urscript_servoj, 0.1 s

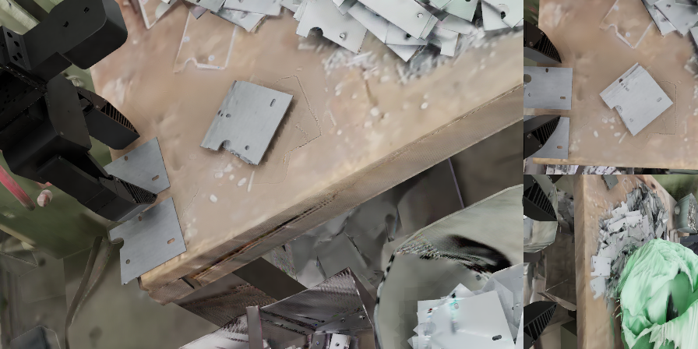R joints 22 -15 -15 -159 -40 78 -15, 374 -235 117, 81 11 -58, 13 -99 0, 94. L joints -98 28 -121 -75 51 42 -43, 546 176 9, 2 -12 -99, -98 -20 0, 67. Camera 72 -243 702, 49 34 -80, -12 -88 -45
servoj([0.3828, -0.2640, -0.2541, -2.7825, -0.6972, 1.3666, -0.2579]) # right
rq_move(0) # right
servoj([-1.7086, 0.4853, -2.1162, -1.3008, 0.8844, 0.7281, -0.7548]) # left
rq_move(73) # left

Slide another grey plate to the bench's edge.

servoj([-1.7060, 0.4378, -2.0415, -1.2880, 1.0002, 0.8802, -0.6661]) # left
rq_move(72) # left
